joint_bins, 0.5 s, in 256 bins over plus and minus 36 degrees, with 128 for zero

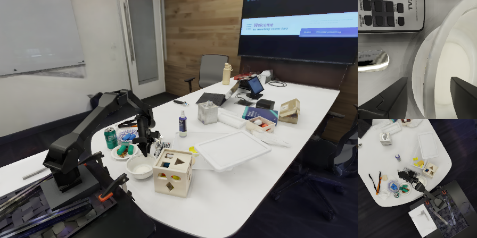R joints 22 161 115 -75 21 81, 363 77 56, -30 -51 -80, -71 -44 55, 30. Camera -58 -579 638, 64 63 -45, 69 -72 -2

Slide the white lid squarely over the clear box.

132 130 150 106 126 132 90
